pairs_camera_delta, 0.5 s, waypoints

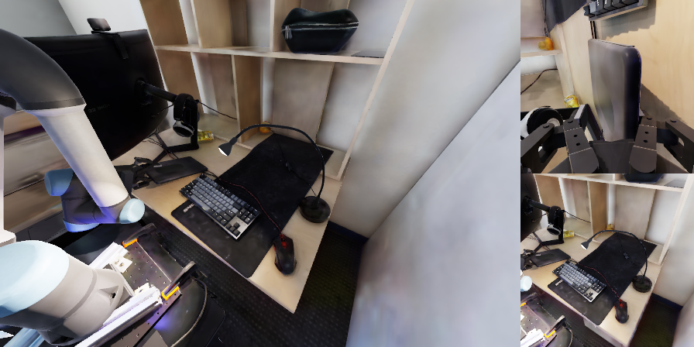R -459 -9 734, 45 -12 88, -32 90 29, 51. Camera 554, 0 -76 -65

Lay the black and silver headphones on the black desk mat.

position x=-20 y=+41 z=+3 rotation rx=-10.0 ry=-5.8 rz=+6.7 grip=+19
